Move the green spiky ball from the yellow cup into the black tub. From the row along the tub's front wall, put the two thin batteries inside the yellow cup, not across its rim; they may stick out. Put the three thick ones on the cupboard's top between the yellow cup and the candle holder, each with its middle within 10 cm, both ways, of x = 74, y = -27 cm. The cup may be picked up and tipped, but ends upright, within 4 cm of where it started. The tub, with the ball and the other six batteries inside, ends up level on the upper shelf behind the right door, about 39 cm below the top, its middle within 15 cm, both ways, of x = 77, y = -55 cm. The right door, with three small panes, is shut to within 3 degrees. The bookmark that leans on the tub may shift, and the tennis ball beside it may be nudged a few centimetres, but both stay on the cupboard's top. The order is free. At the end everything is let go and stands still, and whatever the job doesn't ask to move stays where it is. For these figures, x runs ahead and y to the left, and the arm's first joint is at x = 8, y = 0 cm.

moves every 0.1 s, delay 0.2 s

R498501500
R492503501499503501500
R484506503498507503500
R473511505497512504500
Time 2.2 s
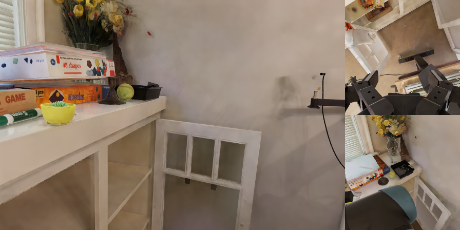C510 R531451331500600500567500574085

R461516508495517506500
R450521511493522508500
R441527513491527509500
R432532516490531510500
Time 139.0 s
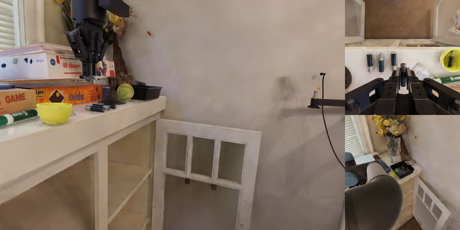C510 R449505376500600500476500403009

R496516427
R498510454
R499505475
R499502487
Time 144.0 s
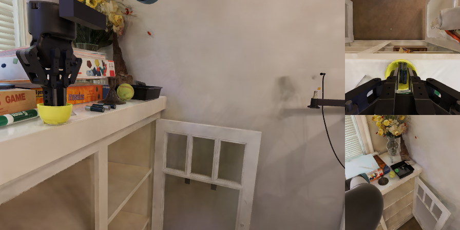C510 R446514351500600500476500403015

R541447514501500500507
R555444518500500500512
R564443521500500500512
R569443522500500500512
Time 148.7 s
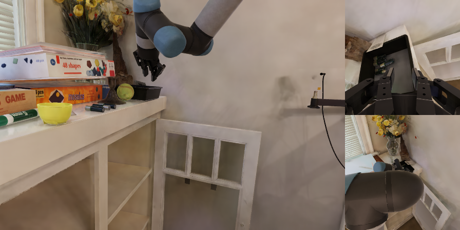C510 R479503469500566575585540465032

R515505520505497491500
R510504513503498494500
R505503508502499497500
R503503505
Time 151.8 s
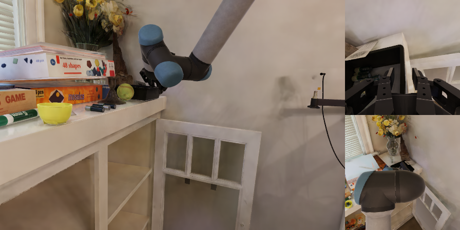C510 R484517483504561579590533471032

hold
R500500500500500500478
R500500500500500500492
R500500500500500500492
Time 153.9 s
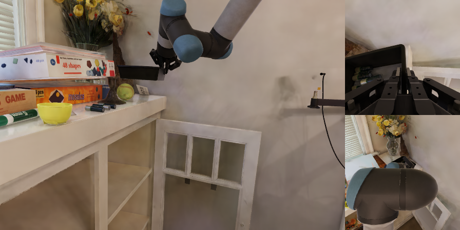C510 R492495479483562577595532496008

R522473488501468501492
R522473488501468501492
R522473488501468501492
R522473488501468501492
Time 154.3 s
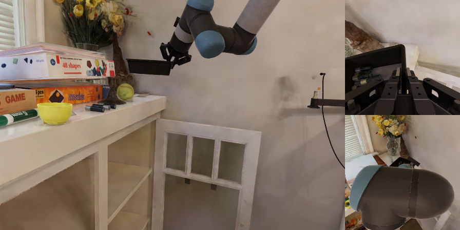C510 R496490477465562570593532518008

R522473488501468501492
R523474488501467501492
R523474487501467501492
R523474487501467501492
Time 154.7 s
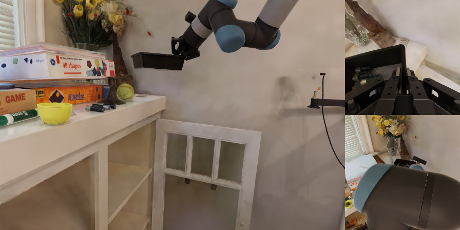C510 R502485475447562558585533542008

R523474487501468501492
R523474487501468501492
R523475487501468501492
R523475487501468501492
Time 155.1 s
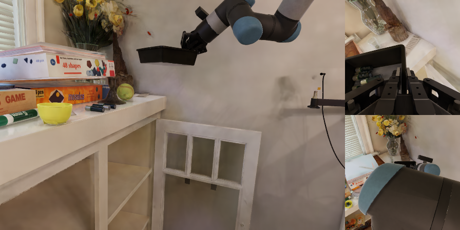C510 R507480472433562542570533563008

R518479490501476501492
R512483493501484501492
R507487496501491501492
R503491498501495501492
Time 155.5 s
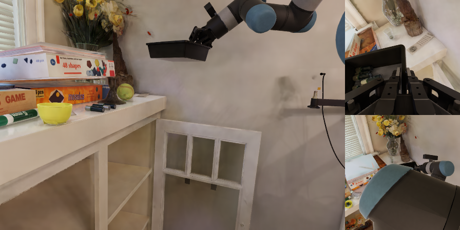C510 R512476469425561524552533578008

R501493499
R500494499
R500495500
R500496500
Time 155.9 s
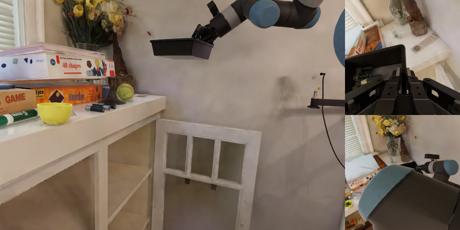C510 R513474469424561522550533580008

R500498500
hold
hold
hold
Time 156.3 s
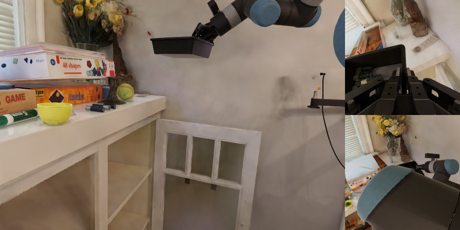C510 R513473469423560522549533581008

hold
R500507501
R500521505
R500544509
R501572512
R503600512
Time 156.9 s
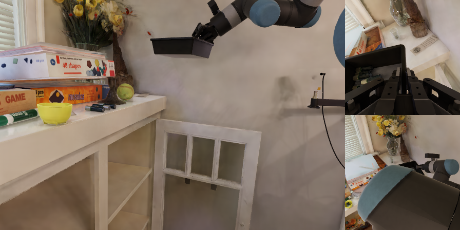C510 R513475470423560523549532581008

R504626509
R504605504
R506618496
R507629486
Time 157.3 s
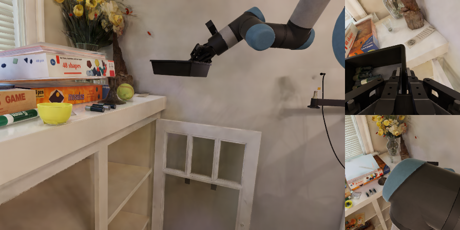C510 R513501473424560523550532581008

R506605485
R508618474
R510624462
R508600466
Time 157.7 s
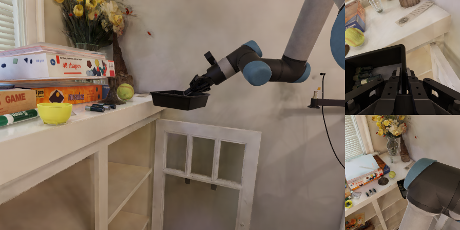C510 R515528471424560523550532581008

R510605455
R510604447
R511604439
R511597436
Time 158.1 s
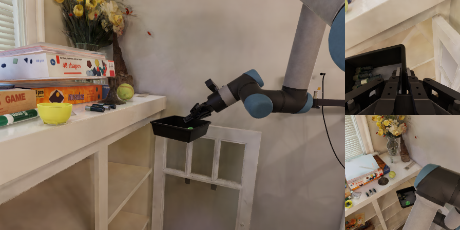C510 R517550463424560523550532581008

R510581440
R508560451
R505540465
R503524477
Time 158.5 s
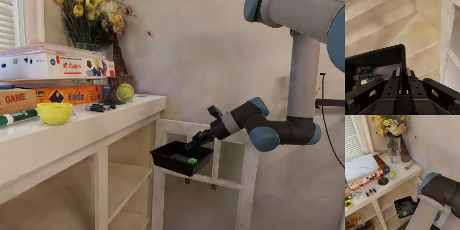C510 R520573449424560523550532581008

R502514486
R501508491
R501505494
R500504495
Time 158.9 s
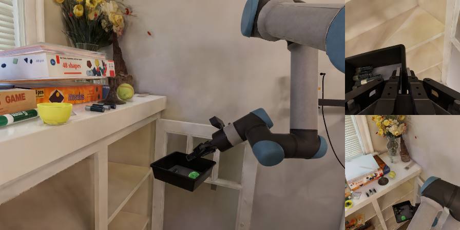C510 R520576445424560523550532581008

R500503496
R500502497
R500501498
hold
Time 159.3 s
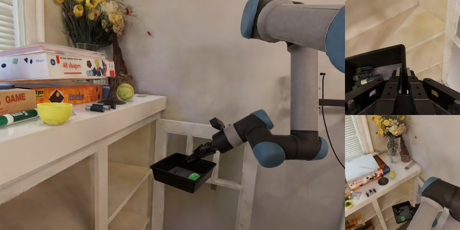C510 R520577444424561522549533580008

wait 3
R498502503500499499492
R493508509
R485516517
R473526527500499498492
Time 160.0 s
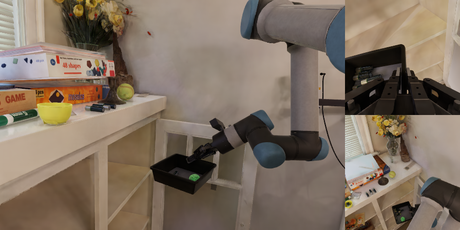C510 R520578444424561522549533580008

R461536536
R447544543500499498492
R433550549499499497492
R420552551
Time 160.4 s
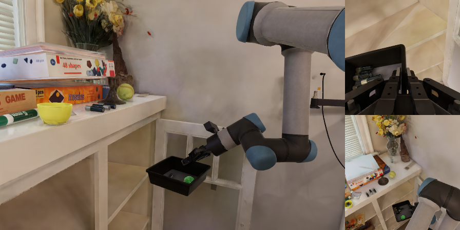C510 R514584451424562521549532581008

R407551550
R397547547
R388541541
R383535533501500500492
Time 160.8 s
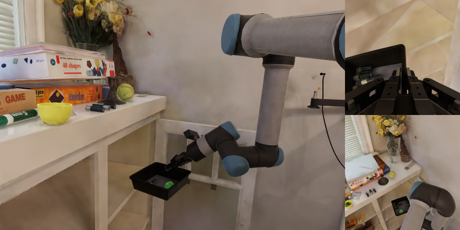C510 R491598464425563520549532581008

R381527524
R382520514501501501492
R388513505501501502492
R397508498
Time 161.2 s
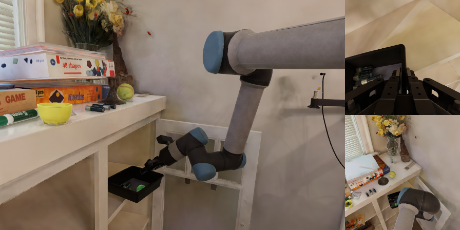C510 R464606471425563521549531581008

R410503493500501503492
R426500490
R446499491
R464499493
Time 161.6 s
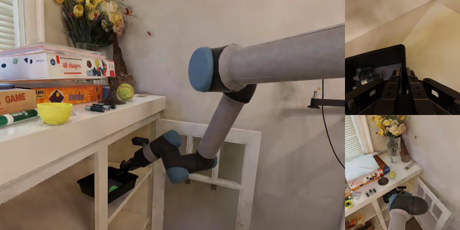C510 R444607471424562522549532581008

R479499495
R488500497
R494500498
R496500499
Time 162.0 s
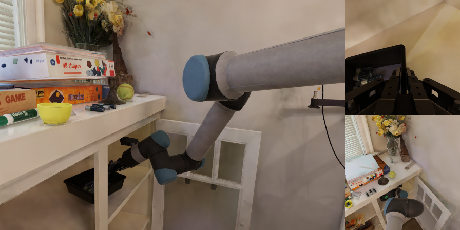C510 R436607469424561522549532581008

R497500499
R498500499
hold
hold
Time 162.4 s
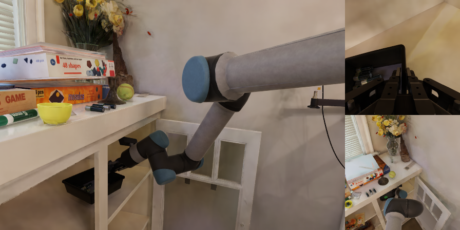C510 R435607469424561522549533581008

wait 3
R499504501
R498509501
R498512501
R497515501
R498515501
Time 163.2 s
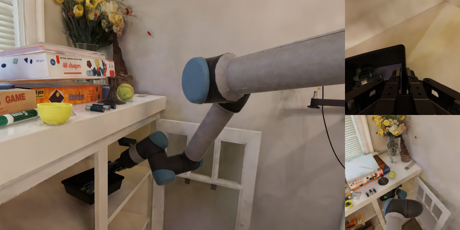C510 R434608469424561522549533581008

R498514501
R499512500
R499511500
R499508500
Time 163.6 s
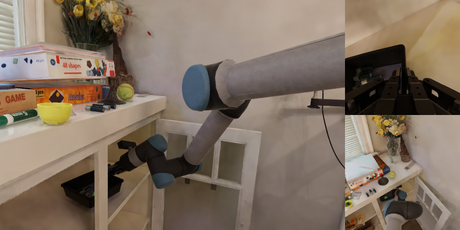C510 R434611469424561522549533581008

R500506500
R500503500
hold
R500501500500500500522
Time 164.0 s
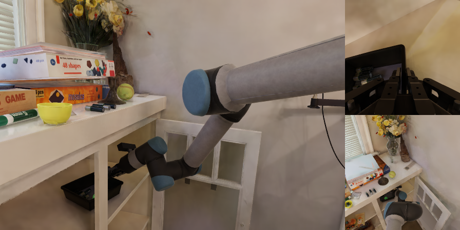C510 R434613469424561522549533581008

R500501500500500500522
R500501500500500500522
R500500500500500500522
R500500500500500500516
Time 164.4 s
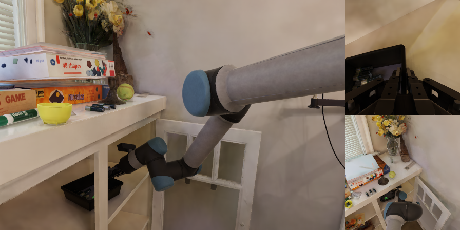C510 R434613469424561522549532581014

hold
hold
hold
hold
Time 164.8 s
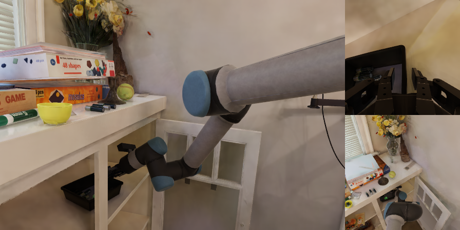C510 R434613469424561522549532581030

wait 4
R507494498
R513487496
R524474493
R533462492
R529465495
R521472497
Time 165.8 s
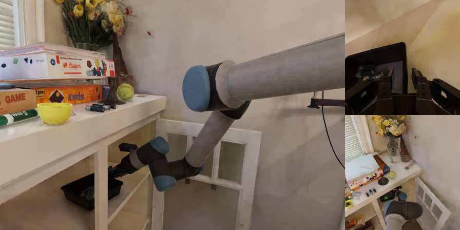C510 R438611467424562521549533581030

R513480500
R506487502
R503490503
R501492504
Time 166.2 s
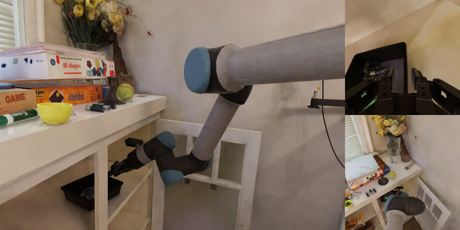C510 R443606465424562521549533581030

R500494504
R500495504
R499498503
R499499501
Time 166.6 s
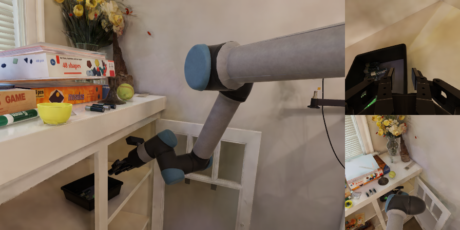C510 R443604466424561522549533581030

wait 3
R504501500
R516500501
R534497502500502500500
R556492501500503500500
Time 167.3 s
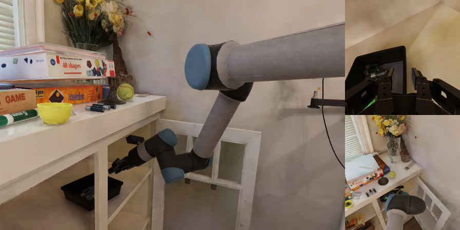C510 R444604467424561522549532581030

R576486499500505500500
R593479494500506500500
R604471487500506500500
R609464479500507500500
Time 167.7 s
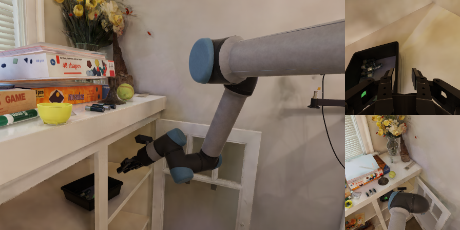C510 R457602467424561524551532579030

R608458471500507500500
R601454466500507500500
R589454463500506500500
R573458465500505500500
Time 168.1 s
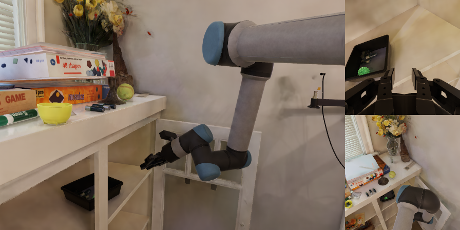C510 R483593463426561528556532576030

R554467472500504500500
R535478480
R520487488
R511493493
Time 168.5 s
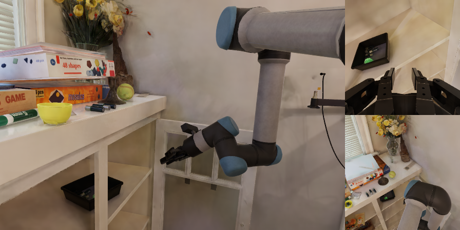C510 R499584456427561531559532574030

R505496496
R503498498
R502499498
hold
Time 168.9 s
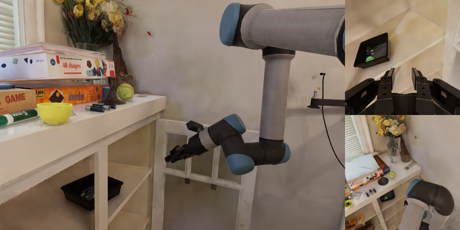C510 R502582454427561532559532574030

hold
hold
hold
hold
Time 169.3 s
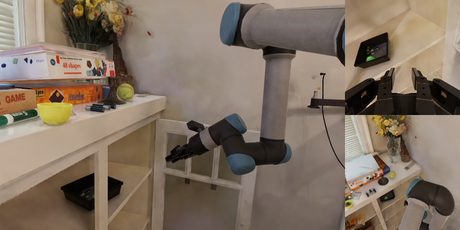C510 R502582454427561532559532574030

hold
R515485509499504495494
R531471518497509490494
R546457526496513486489
R557448530495516483489
R562444532495517481488
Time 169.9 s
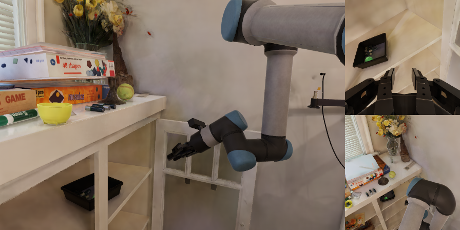C510 R506578456432564534564530571026

R565441533495518480490
R550455524496514484488
R551454524496514484490
R552453525496515484493
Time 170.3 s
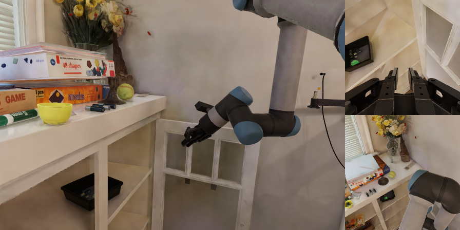C510 R520565465448575540577522560016

R558449528495516482489
R562444531495518481493
R564446533495517481491
R564450534495517482491
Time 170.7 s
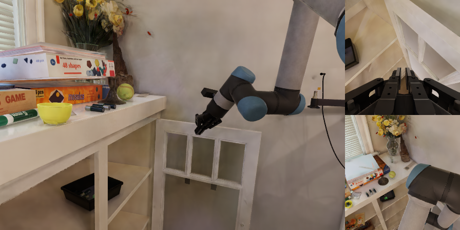C510 R533553471463583543586512549009

R553464530497512487494
R542476527498508491500
R531487523499505495500
R525494521499503498500
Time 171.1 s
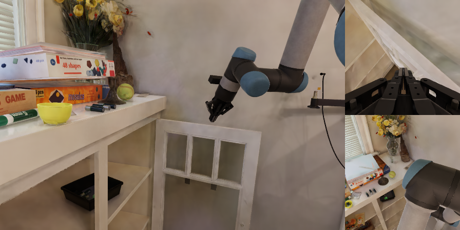C510 R547542479480588544592502538001

R521497520
R517499517
R516500517
R516501516
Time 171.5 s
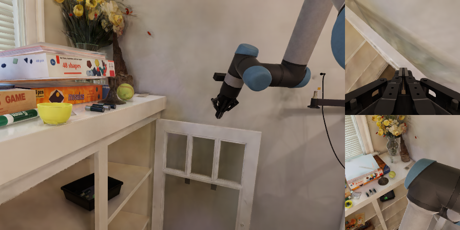C510 R553541484483588544593500536001

R516503517
R517504517
R517505517
R515506515
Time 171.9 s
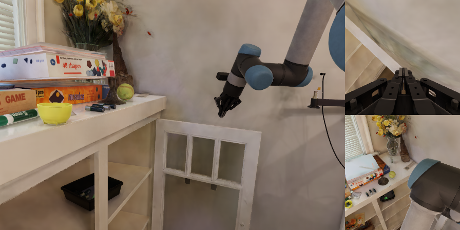C510 R556540488483588544593500536001

R515508514
R514511514
R515514514
R514515514
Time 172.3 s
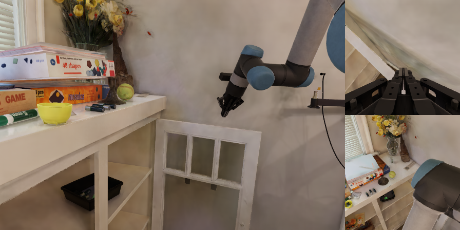C510 R560541492483588544593500536001

R511519511
R507522507
R504525504
R502526503
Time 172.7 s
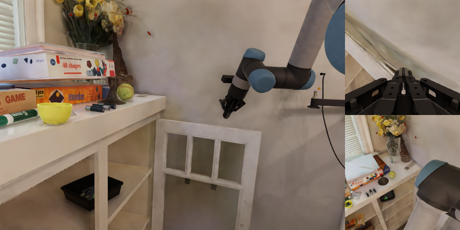C510 R563544495483588544593500536001

R501527501
R500527500
R500528499
R500526499
